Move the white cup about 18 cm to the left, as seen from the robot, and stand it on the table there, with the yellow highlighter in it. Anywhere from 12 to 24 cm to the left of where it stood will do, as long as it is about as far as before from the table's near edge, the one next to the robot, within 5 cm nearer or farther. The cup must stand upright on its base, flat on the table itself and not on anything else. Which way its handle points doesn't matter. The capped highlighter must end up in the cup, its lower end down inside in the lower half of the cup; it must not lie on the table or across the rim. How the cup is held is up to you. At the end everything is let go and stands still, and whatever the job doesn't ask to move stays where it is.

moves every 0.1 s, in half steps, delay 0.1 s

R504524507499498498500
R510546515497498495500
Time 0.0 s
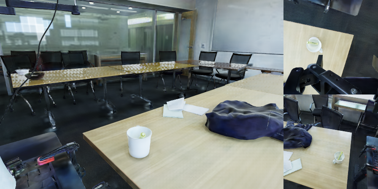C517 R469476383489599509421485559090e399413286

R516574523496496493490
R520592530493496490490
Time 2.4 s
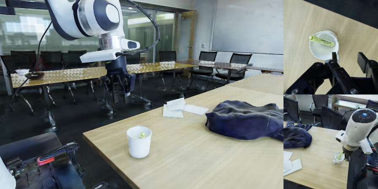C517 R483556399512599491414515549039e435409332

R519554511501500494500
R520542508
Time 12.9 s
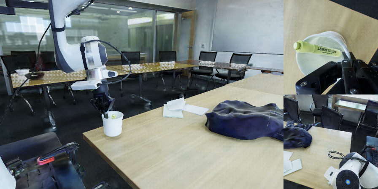C517 R461585432515598490414518547007e444430366

R505526514
R506520515
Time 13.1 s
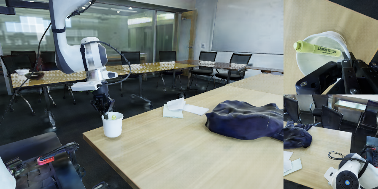C517 R461586432515598489414518547007e444431367

R506518515
R505516514
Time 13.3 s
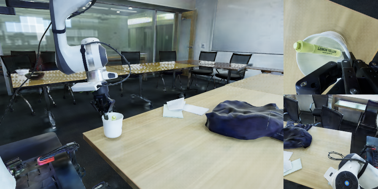C517 R461586432516598489414519548007e444431367

R502512511
R502508506
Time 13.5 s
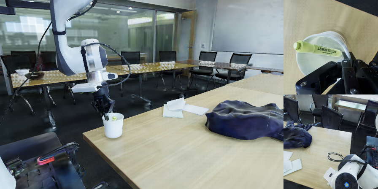C517 R461587433516598490414519548007e444432368

R501504502
R500504500
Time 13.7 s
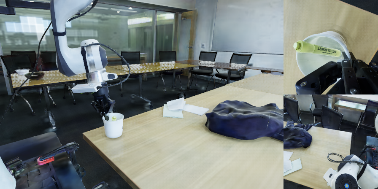C517 R461587434517598490415519548007e444432368

R499504498
R499504498
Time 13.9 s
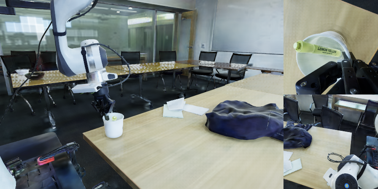C517 R462587434517598491415519548007e444432368

R499504498
R499504498
R499504498
R499504498
R499504498
R499504498
R499504498498500501530
R499504498498500501530
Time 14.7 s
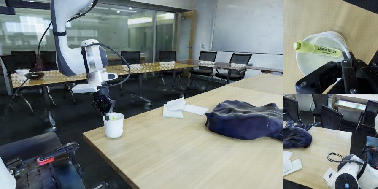C517 R462588434517598491415519548008e444432369

R499504498498500501528
R501498502500500500519
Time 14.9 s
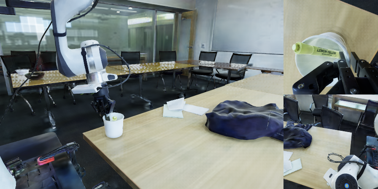C517 R461589433516598490414519548027e444433369

R504492502500500500509
R504490502
